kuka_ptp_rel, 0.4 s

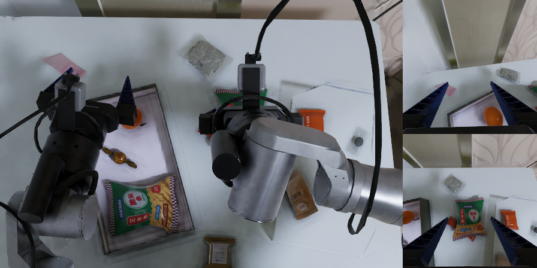R joints -71 -33 57 -105 -35 91 -14, 479 -37 90, 62 2 -79, 3 -100 -1, 103. L joints -9 9 6 -115 17 43 99, 534 232 107, 95 -12 -28, -13 -99 -3, 103. Camera 189 38 913, 28 0 -96, 2 -100 0

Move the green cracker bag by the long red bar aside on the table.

R: PTP_REL {A1 1.95, A2 0.65, A3 2.64, A4 3.19, A5 2.54, A6 -4.85, A7 -1.29}
R: GRIP(98.5)
